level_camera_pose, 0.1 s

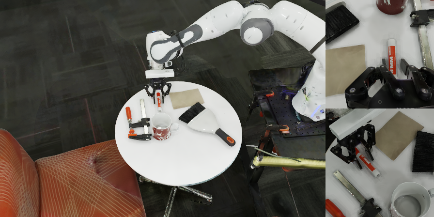R -28 1159 1001, 5 86 -52, -100 0 -9, 40. Camera 1173, -1 77 64, 100 1 0
R493790500505586448400500491040

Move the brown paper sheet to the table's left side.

R493789501505585448400500491040
